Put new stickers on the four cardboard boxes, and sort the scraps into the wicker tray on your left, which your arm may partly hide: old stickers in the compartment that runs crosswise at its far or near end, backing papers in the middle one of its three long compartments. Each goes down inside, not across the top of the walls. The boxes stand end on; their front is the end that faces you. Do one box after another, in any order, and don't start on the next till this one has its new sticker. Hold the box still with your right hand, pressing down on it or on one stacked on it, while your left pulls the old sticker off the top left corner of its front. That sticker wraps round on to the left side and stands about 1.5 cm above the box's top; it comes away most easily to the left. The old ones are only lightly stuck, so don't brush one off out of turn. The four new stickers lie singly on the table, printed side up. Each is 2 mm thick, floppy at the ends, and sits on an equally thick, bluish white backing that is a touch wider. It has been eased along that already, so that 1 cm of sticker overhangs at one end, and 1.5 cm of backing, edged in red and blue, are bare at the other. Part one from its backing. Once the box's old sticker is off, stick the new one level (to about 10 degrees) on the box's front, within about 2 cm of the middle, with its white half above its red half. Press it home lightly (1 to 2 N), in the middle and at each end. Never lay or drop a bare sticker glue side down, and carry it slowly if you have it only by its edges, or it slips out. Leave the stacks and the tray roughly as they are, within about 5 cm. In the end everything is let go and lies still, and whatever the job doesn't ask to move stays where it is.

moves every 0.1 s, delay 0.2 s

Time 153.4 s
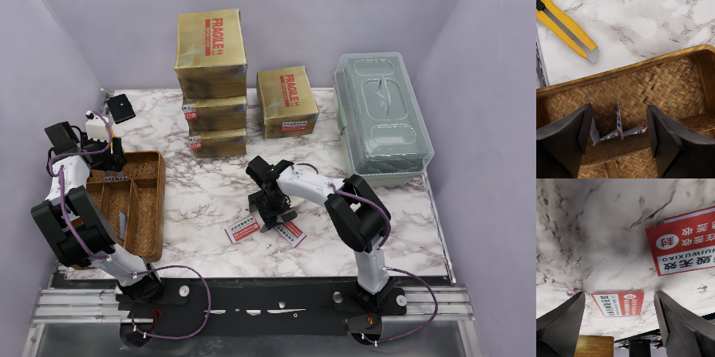C562 R497745344489599492550499413069 L383721386512570571599499484054

R499502502 L504511495
R499502501 L504511494
R499502501 L504509495
L503505497
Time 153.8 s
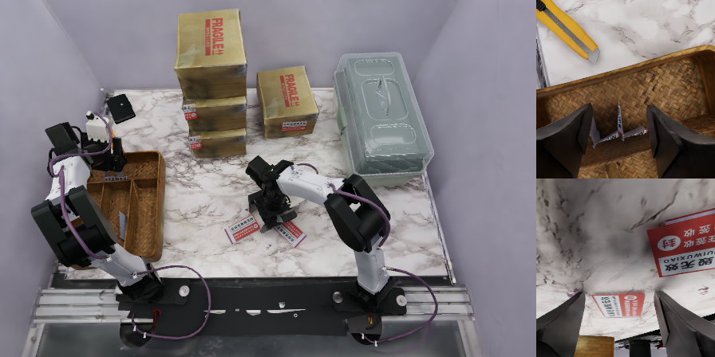C562 R496745345488599493550500413069 L383722386512570570599499484054

L502502499
hold
hold
hold
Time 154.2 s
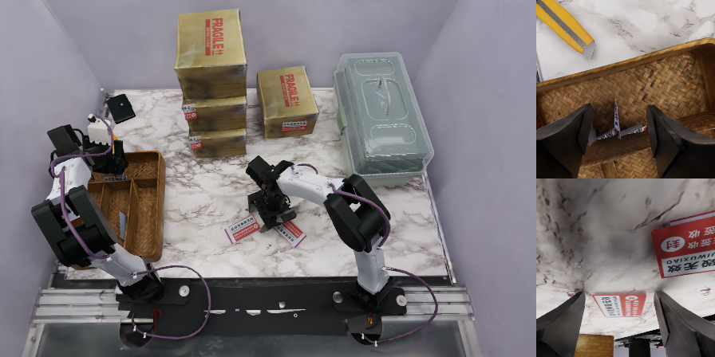C562 R496745345487599493551500414069 L384724385512571569599498484054

R501501499
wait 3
R501501500500500499477 L500491500
R501501500500500499477 L500484500
R501501501500500499483 L511475495501503497500
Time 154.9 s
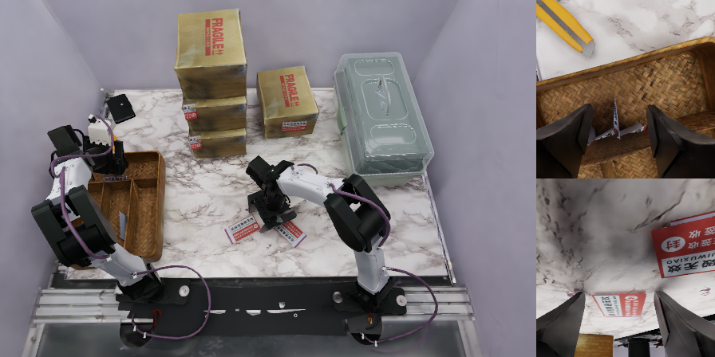C562 R496745344487599492551500414062 L384724385513571569599498484054

R501501501500500499494 L522465492503505495500
R501500501501500499494 L535464488505508493500
R501500501501500499494 L545465486508510491500
R501499501501500499504 L551474484507511489500
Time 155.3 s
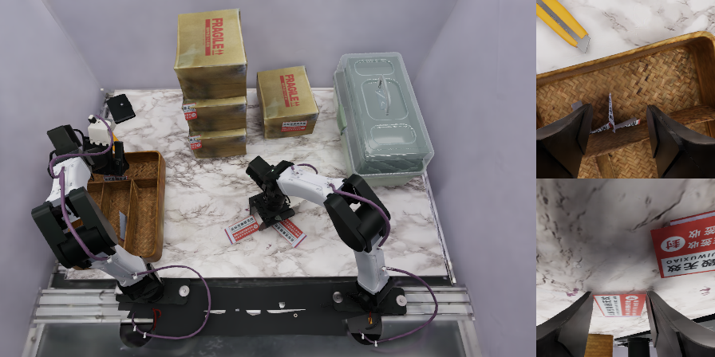C562 R496745344487599492551500414052 L386720382515572568598496483054

R501493501 L555486480505512486500
R501487501 L554490480504512485500
R501482501 L552489481504511485500
R500474504 L553485481504511485500
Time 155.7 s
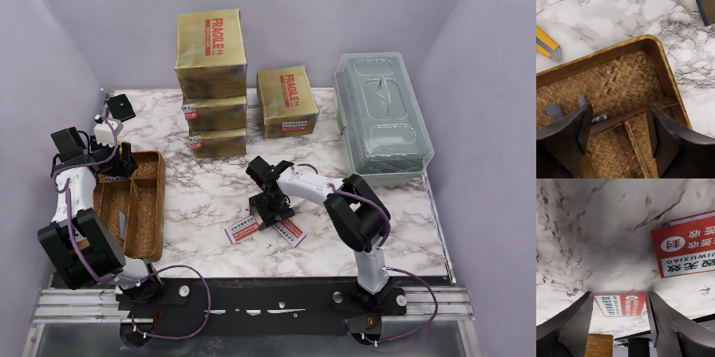C562 R496745344487599492551500414052 L399715378526566571596491472054

R499467506501500501500 L554483481505511485500
R497462508502500503500 L552484482505511485500
R497461519505499505500 L552485481505511484500
R498460530507498506500 L551484482505511485500
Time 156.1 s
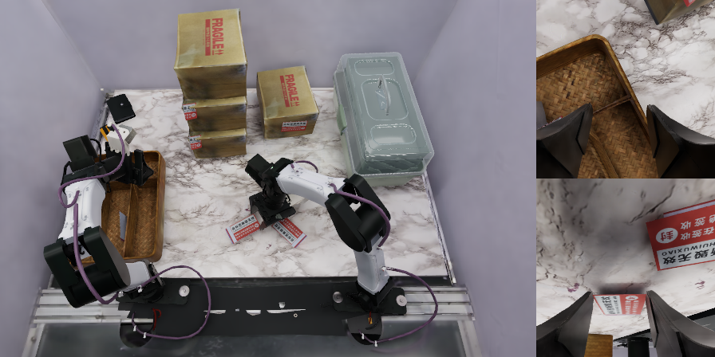C562 R496742345489599492551498414052 L413713372539560570591483463054

R496458537509497508500 L549484483505511485500
R495458542511496509500 L549483484506511485500
R496462540512494509500 L548483484506510485500
R496464540512493509500 L548483483505510485500
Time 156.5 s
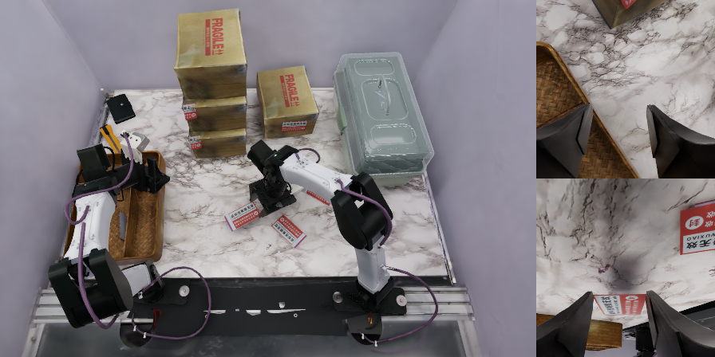C562 R496734355484599499551507415052 L426711367552552568585476453054

R496473528509494507500 L536484488504508488500
R495472527510494508500 L535483489504508488500
R494468526511493509500 L538485487504508488500
R492462529513493511500 L544487483504510487500
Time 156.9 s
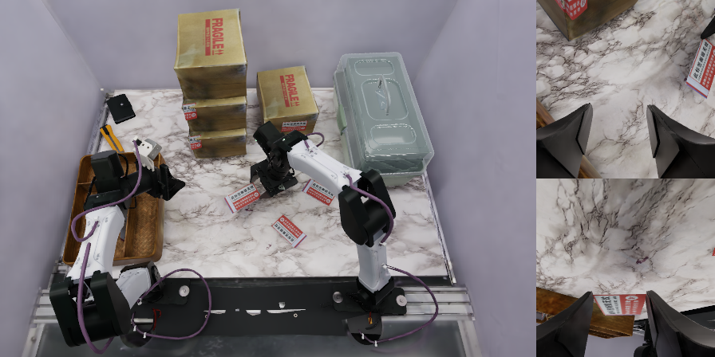C562 R496728365479597507554517418052 L437709363561544566579471446054

R490457528515493513500 L545484482504510487500
R489459521515493513500 L539482486505508488500
R488460514514493513500 L533484489504507489500
R487457511514494513500 L527486491503505490500
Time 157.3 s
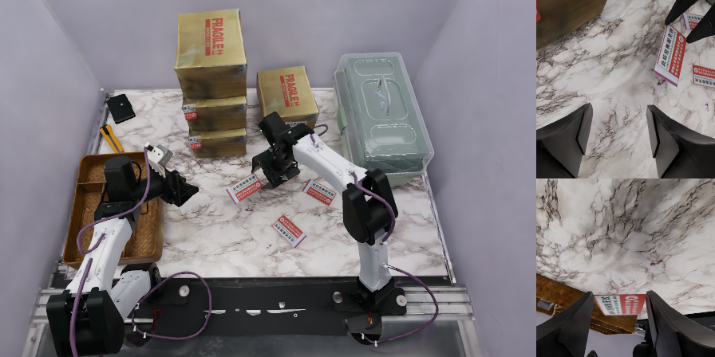C562 R497723372475596514557526422052 L450707358571536560570467437054

R489455509513495513500 L521488494502504492500
R491458507511496512500 L514489497502502494500
R492462505510496511500 L511490498502501495500
R493466503509497510500 L509492498501500496500
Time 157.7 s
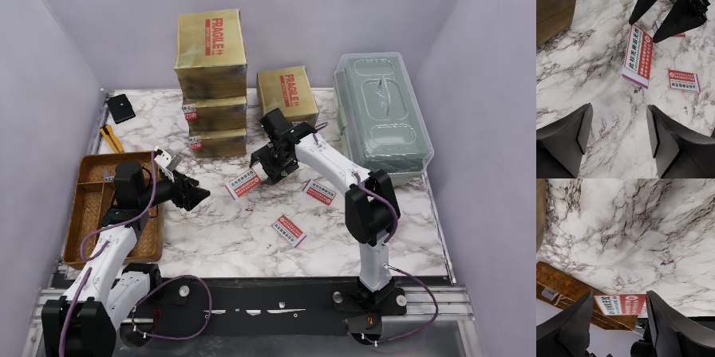C562 R495719374469593519559535427052 L457705355577530556563463432054

R493467501509497510500 L510493497501501496500
R493465501509497510500 L510493497501501496500
R492463501510497511500 L509494498501501496500
R491462502510496511500 L509494497501501496500
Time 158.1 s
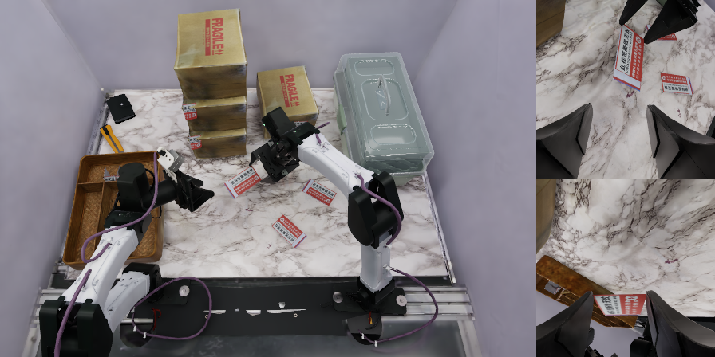C562 R495718374467592521559537429052 L460705354579527555561462430054

R492465501509497510500 L507493498501500497500
R492468502508497509500 L505494499
R493470502507498508500 L502494500
R493471501506498508500 L501495501
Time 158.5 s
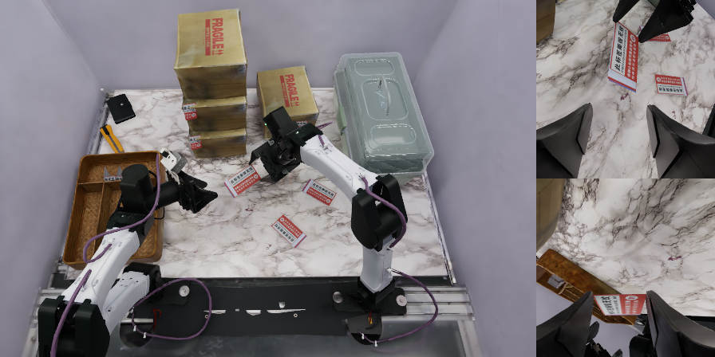C562 R495716374465590524559541430052 L462704354580525554560462429054

R493472501506498508500 L501496500
R493471501506498508500 L501496500
R494474501506498507500 L501496500
R496481501504499505500 L501497500
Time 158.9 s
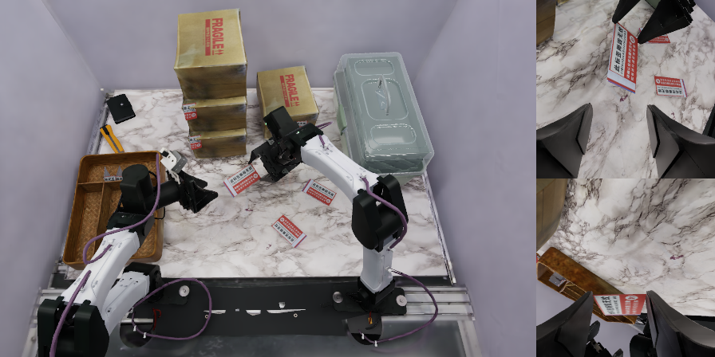C562 R494713374462589525558544432052 L462704354580525555560461430054

R497491501502499503500
R498501501
R499504501
R500504501
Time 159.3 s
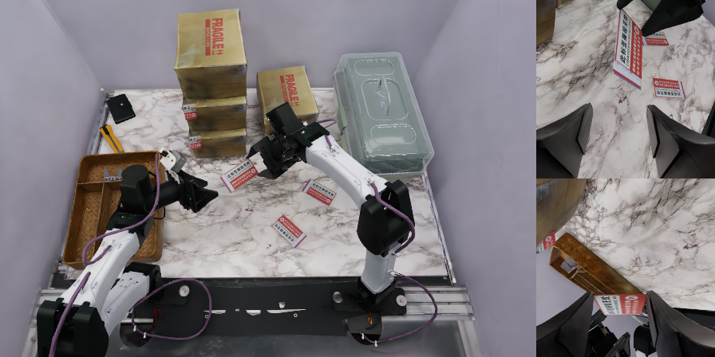C562 R493707374457586528557550434052 L462703354580524555560461430054

R500505501
R500505501
R500504501
R500504501
R500504501
R500504501
R500504501
R500504501
R500502501
hold
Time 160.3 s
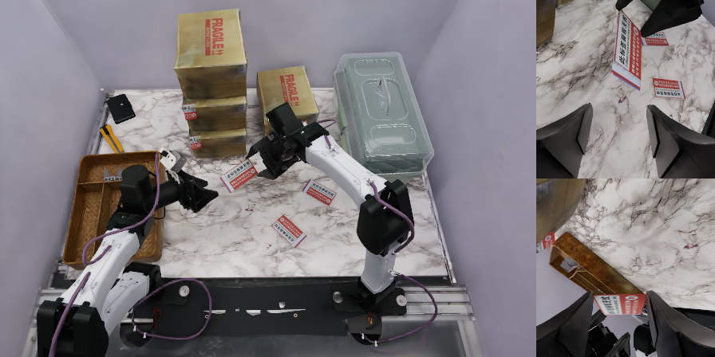C562 R493708374457586527557549434052 L462703354580524555560461430054

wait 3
L501501501498501498500
L502502501496501496500
L503504502491502491500
L505505502486502486500
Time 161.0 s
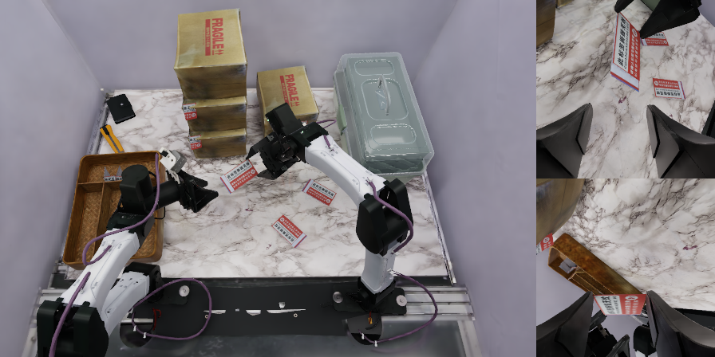C562 R493709374458586527557549434052 L462703354580523555560461430054

L507508500482504483500
L506507500481503481500
L506504499481504480500
L506500499483504480500
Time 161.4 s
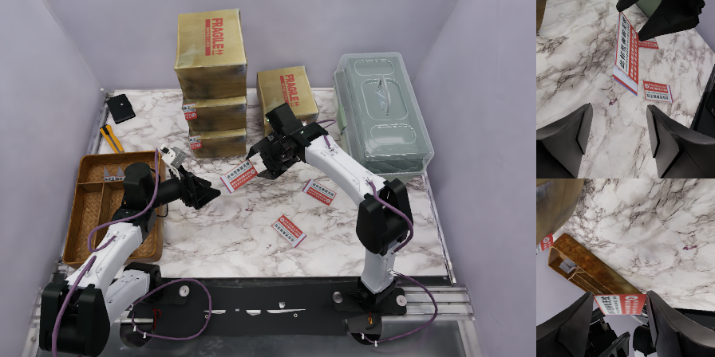C562 R493709374458586527557549434052 L464707356583522550553443437054

L506498499483504480500
L506499499483504480500
L507497500484504481500
L507496501486503482500
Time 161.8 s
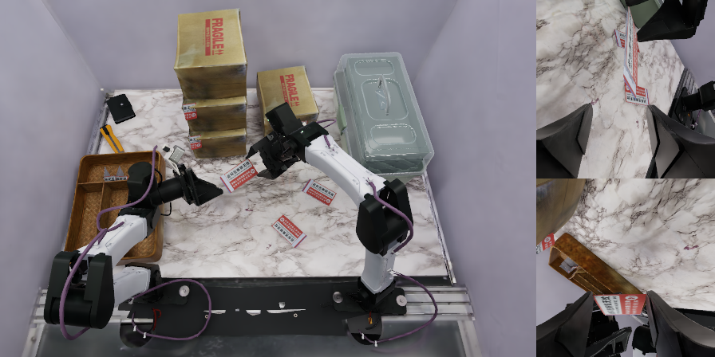C562 R493708375457586528557549434052 L466709357587516546540424449054

L507492502491503487500
L507490501496502491500
L508489501499502495500
L507491501500502497500
